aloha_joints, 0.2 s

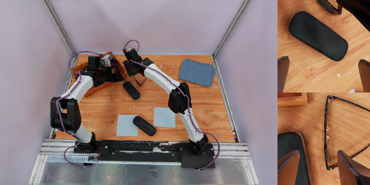R joints 43 136 131 -42 13 7, 463 74 148, 64 29 -72, 48 -88 7, 47. L joints -6 91 66 -20 31 -9, 390 167 167, 55 -58 -60, -34 -81 48, 84. Camera -166 12 957, 50 2 -87, 2 -100 -1
[-0.109, 1.590, 1.160, -0.342, 0.544, -0.159, 0.95, 0.744, 2.370, 2.287, -0.736, 0.223, 0.123, 0.53]

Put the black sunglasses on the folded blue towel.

[-0.109, 1.590, 1.160, -0.341, 0.544, -0.159, 0.94, 0.754, 2.476, 2.313, -0.695, 0.304, 0.085, 0.33]
